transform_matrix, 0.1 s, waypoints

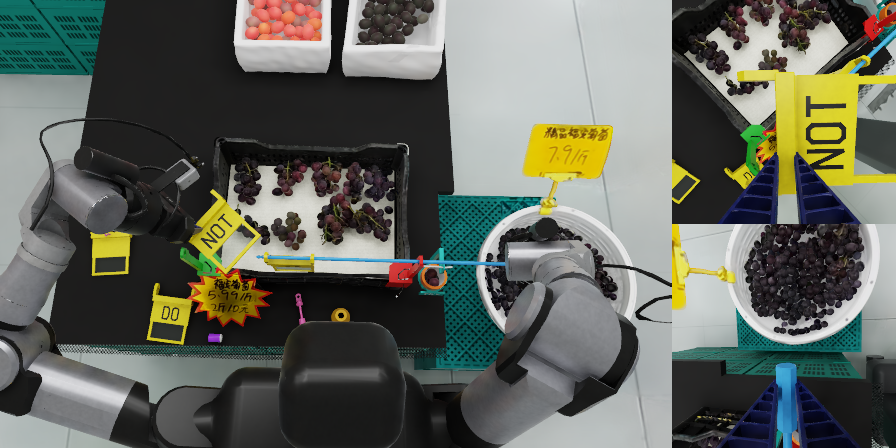R 322 -440 317, 20 -32 -93, -98 2 -21, 17. L 364 257 441, 15 -38 -91, -66 -73 20, 16. Camera 79 -8 1394, 29 -1 -96, 1 -100 2
right matrix: -0.085 -0.977 0.195 0.322 -0.948 0.019 -0.318 -0.440 0.307 -0.212 -0.928 0.317; gripper: 0.017
left matrix: 0.741 -0.655 0.146 0.364 -0.568 -0.728 -0.385 0.257 0.359 0.202 -0.911 0.441; gripper: 0.016

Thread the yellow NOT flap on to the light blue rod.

right matrix: -0.081 -0.978 0.194 0.322 -0.948 0.016 -0.318 -0.439 0.308 -0.209 -0.928 0.318; gripper: 0.000
left matrix: 0.543 -0.833 0.107 0.341 -0.750 -0.538 -0.384 0.248 0.378 0.129 -0.917 0.438; gripper: 0.000
